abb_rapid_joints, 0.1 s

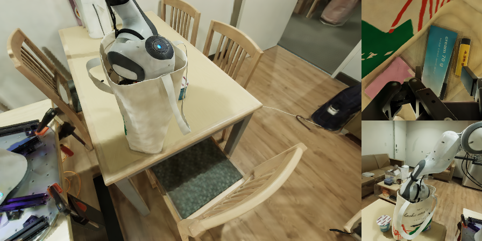R joints 12 33 -7 -127 55 151 37, 513 69 62, 0 34 -94, 99 14 6, 56. Camera 358 -417 605, 31 54 -78, 87 -49 1
MoveAbsJ [12.1,33.1,-7.3,-127.1,55.2,151.2,37.3], vmax, fine, tool0;
g_MoveTo 56.4;

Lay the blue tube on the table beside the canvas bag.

MoveAbsJ [11.1,32.8,-6.3,-127.9,55.6,152.4,36.0], vmax, fine, tool0;
g_MoveTo 56.5;
